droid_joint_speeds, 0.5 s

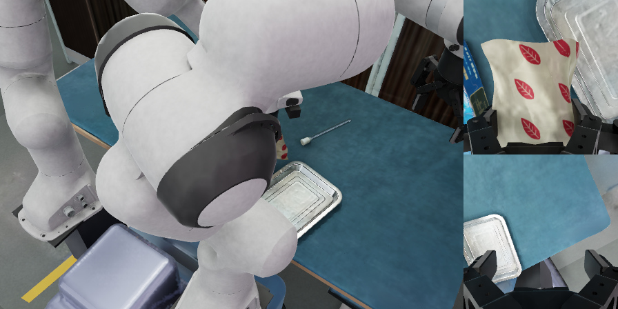R joints -5 -31 -22 -130 -12 101 -38, 338 -469 399, 0 -1 -100, -49 -87 0, 85. L joints -28 9 -18 -137 4 146 -52, 344 -114 107, 0 -1 -100, -68 -74 1, 61. Camera -306 -473 909, 55 38 -75, 57 -82 0

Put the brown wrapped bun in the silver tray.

[0.00, 0.00, 0.00, 0.00, 0.00, 0.00, 0.00, 0.00, -0.25, 0.19, 0.00, 0.27, 0.08, -0.09, -0.77, 0.75]
